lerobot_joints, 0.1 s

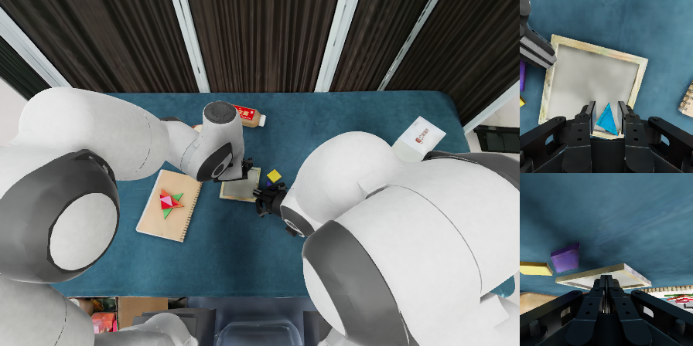R joints 36 21 -10 -149 148 134 -34, 415 8 28, 50 63 -59, -78 62 0, 1. L joints 6 21 -23 -136 20 154 94, 471 90 40, -1 1 -100, -14 99 1, 26. Camera 111 -9 867, 41 2 -91, 2 -100 -1
{"right_j1.pos": 36.5, "right_j2.pos": 20.8, "right_j3.pos": -10.4, "right_j4.pos": -148.8, "right_j5.pos": 148.4, "right_j6.pos": 134.0, "right_j7.pos": -34.1, "right_grip.pos": 2, "left_j1.pos": 6.3, "left_j2.pos": 21.3, "left_j3.pos": -22.6, "left_j4.pos": -136.2, "left_j5.pos": 19.7, "left_j6.pos": 153.7, "left_j7.pos": 93.8, "left_grip.pos": 31}

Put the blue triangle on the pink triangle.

{"right_j1.pos": 36.7, "right_j2.pos": 25.1, "right_j3.pos": -10.2, "right_j4.pos": -147.5, "right_j5.pos": 149.2, "right_j6.pos": 133.7, "right_j7.pos": -35.0, "right_grip.pos": 0, "left_j1.pos": 6.3, "left_j2.pos": 23.1, "left_j3.pos": -21.9, "left_j4.pos": -136.2, "left_j5.pos": 21.1, "left_j6.pos": 156.6, "left_j7.pos": 94.2, "left_grip.pos": 30}
